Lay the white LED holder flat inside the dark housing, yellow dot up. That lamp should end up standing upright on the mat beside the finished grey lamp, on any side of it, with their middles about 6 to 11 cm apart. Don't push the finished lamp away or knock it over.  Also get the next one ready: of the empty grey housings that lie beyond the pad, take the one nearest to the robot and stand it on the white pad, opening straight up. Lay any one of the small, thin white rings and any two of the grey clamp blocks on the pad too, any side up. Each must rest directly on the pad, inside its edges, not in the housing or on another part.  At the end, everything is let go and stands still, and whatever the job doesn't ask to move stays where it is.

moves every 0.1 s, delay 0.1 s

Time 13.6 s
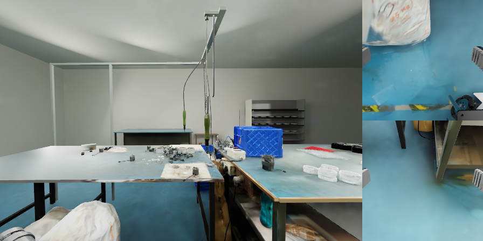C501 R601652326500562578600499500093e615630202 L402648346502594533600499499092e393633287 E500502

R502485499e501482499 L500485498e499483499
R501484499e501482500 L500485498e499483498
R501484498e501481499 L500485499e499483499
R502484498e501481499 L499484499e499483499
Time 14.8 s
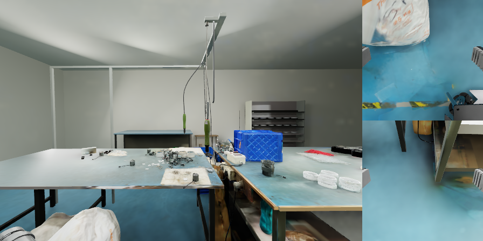C501 R601652326501563578600499500093e615630202 L402647346502594533600499499092e393633287 E500502

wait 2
R500493500e500492500 L500493500e500493500
R500486500e500485500 L500486500e500486500
R500482500e500482500 L500483500e500483500
R500482500e500483500 L500483500e500483500
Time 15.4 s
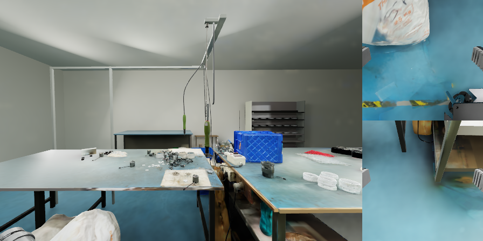C501 R601652326501563578600499500093e615630202 L402648346502594533600499499092e392633287 E500502

R500483500e500483500 L500482500e500482500
R500483500e500482500 L500482500e499482500
R500482500e500482500 L500482500e500482500
R500482500e500483500 L500483500e500483500
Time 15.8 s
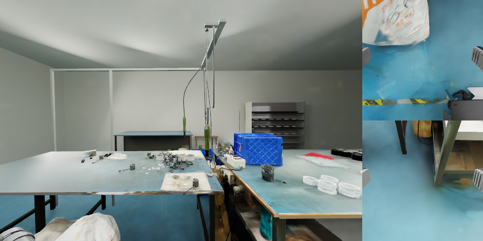C501 R601652326501563578600499500093e615630202 L402648346502595533600499499092e392634287 E500502

R500483500e500483500 L500483500e500483500
R500483500e500482500 L500482500e500483500
R500482500e500482500 L500482500e500482500
R500482500e500482500 L500483500e500483500
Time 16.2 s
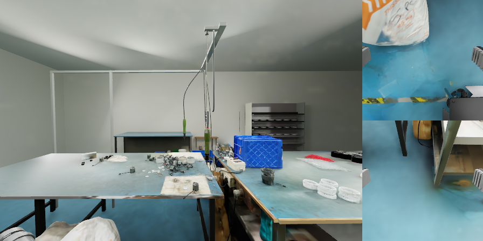C501 R601652326501563578600499500093e615630202 L402648346502595533600499499092e392634287 E500502

R500483500e500483500 L500483500e500483500
R501483500e500483500 L500482500e500483500
R500483500e500482500 L501482500e500482500
R500482500e500482500 L500483500e500483500
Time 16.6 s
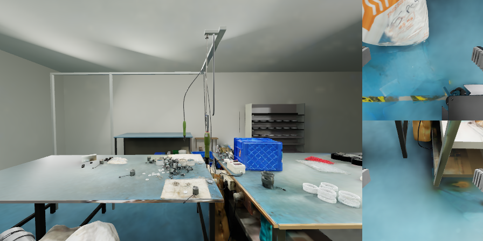C501 R601652326501563578600499500093e615630202 L402648346502595533600499499092e392634287 E500502

R501482500e500483500 L500483500e500483500
R500482500e500483500 L500482500e500483500
R500483500e501482500 L500482500e500482500
R500483500e501482500 L500483500e500483500
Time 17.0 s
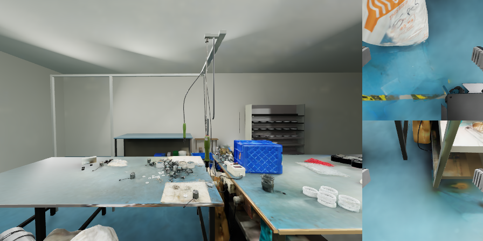C501 R602652326501563578600499500093e615630202 L402648346502595533600499499092e392633287 E500502

R500482500e500483500 L500483500e500483500
R500482500e500483500 L500482500e499482500
R500483500e500482500 L500482500e499482500
R500483500e500482500 L500483500e500483500
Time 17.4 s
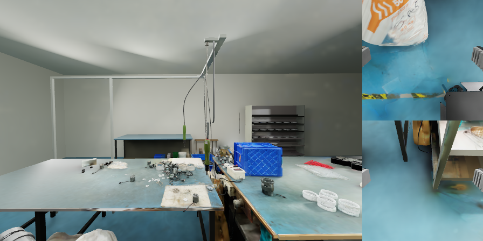C501 R602652326501563578600499500093e615630202 L402648346502595533600499499092e392633287 E500502

R500482500e500483500 L500483500e500483500
R500482500e500483500 L500482500e500483500
R500483500e500482500 L500482500e500482500
R500483500e500482500 L500483500e500483500
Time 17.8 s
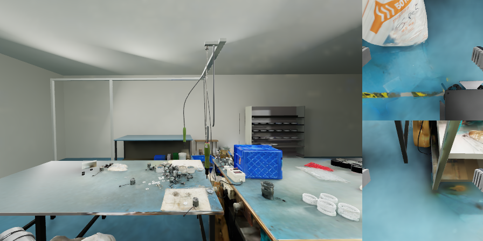C501 R602652326501563578600499500093e615630202 L402648346502595533600499499092e392633287 E500502

R500482500e500483500 L500483500e500483500
R500482500e500482500 L500482500e500482500
R500483500e500482500 L500482500e500482500
R500483500e500482500 L500482500e500482500
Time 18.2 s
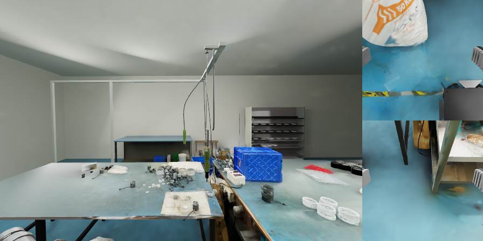C501 R602652326501563578600499500093e615630202 L402648346502595533600499499092e392633287 E500502

R500482500e500483500 L500483500e500483500
R500482500e500483500 L500483500e500483500
R500483500e500482500 L500482500e500482500
R500485500e500484500 L500484500e500484500
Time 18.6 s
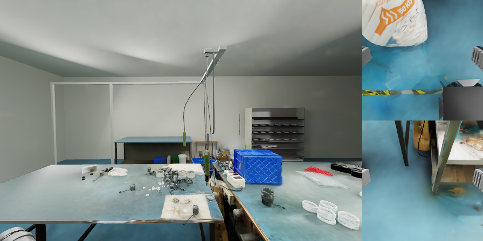C501 R601652326501563578600499500093e615631202 L402648346502595533600499499092e392634287 E500502

R500491500e500491500 L500491500e500491500
R500497500e500497500 L500497500e500497500
Re500500500 Le500500500
Re500500500 Le500500500
